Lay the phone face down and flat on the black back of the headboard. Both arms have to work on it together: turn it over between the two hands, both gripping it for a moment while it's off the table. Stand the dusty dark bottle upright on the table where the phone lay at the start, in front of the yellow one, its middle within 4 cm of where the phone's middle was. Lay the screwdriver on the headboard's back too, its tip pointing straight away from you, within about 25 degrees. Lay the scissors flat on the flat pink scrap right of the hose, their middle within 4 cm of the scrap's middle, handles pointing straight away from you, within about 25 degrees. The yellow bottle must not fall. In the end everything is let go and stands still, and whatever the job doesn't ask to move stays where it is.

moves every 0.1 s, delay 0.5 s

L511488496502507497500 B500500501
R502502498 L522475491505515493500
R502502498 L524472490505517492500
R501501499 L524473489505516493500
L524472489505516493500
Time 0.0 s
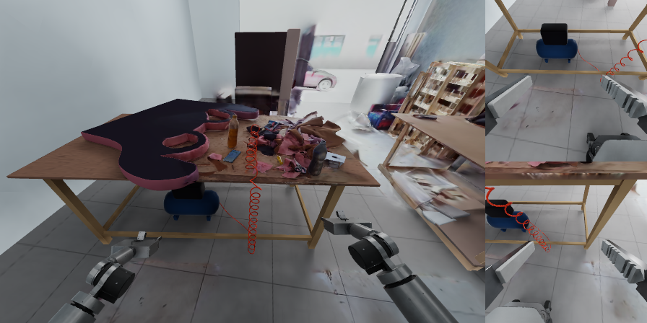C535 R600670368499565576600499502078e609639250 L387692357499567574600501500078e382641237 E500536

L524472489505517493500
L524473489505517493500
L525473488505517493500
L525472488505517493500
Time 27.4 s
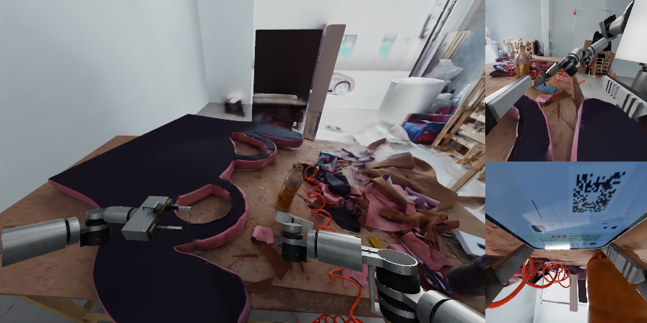C536 R564679377530572563410500543078e594612295 L455617332600500494494490401078e346597286 E500536

R498458497500494500490
R496455492500489500490
R497453490500487500490
R495451490500485500490
R495451490500486500490
R494452489500486500490e516495502
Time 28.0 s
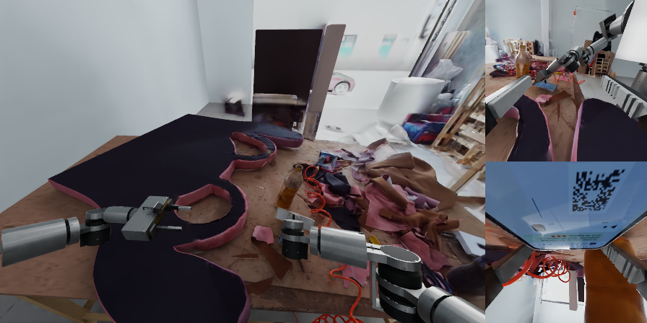C536 R563671376529572563409500541078e597611297 L455617332600500494494490401078e346597286 E500536

R495452489501485500490e513496501
R494451489501485501490
R497472494500492500490
R500494499
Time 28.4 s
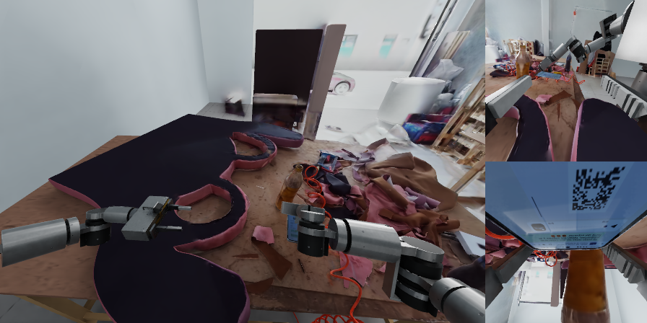C536 R560650371515573567402501521078e609606300 L455617332600500494494490401078e346597286 E500536

hold
hold
hold
hold
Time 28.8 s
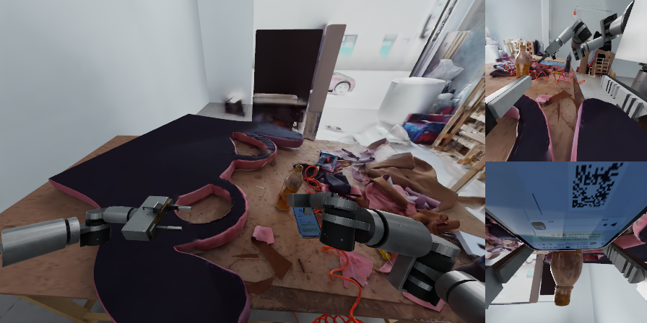C536 R558631367500572569400501500078e615603302 L455617332600500494494490401078e346597286 E500536

hold
hold
hold
R494498500501498502490e499501500
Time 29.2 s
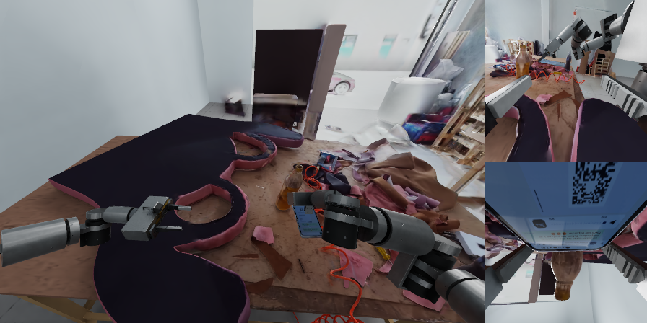C536 R558630367500572569400501499078e615602302 L455617332600500494494490401078e346597286 E500536

R475492499502492504490e496503499
R452483495504484507490e491504499
R432471490507477511490e488506498
R418457484510471515490e485508497
R412441474514468517490e483509496
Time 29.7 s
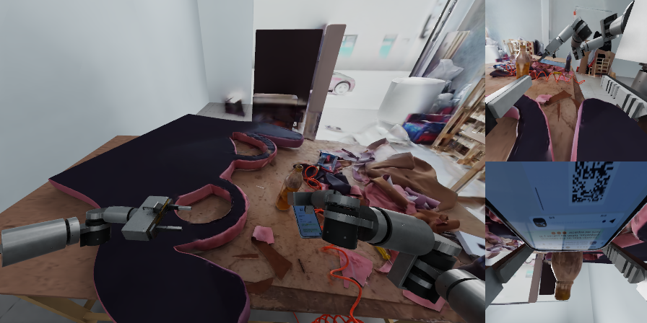C536 R558630367500572569400500499078e615602302 L455617332600500494494490401078e346597286 E500536

R415426465518469519490e480509496
R424414457521470521490e479509495
R438405450523472521490e479509494
R457402448524476522490e479508494
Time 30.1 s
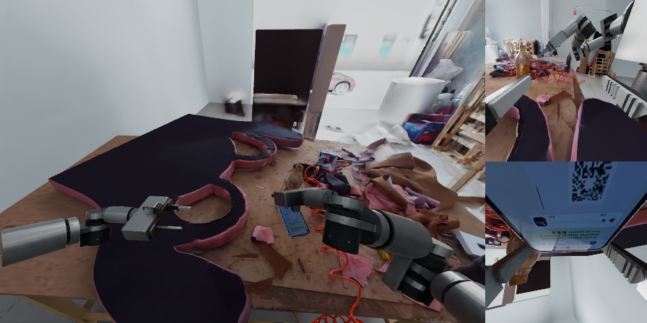C536 R535620363471564571405489470078e611604301 L455617332600500494494490401078e346597286 E500536

R474405449524481522490e482509493
R490415453522486520490e483507493
R500429459519489518490e486506494
R505448470514493514490e491504495
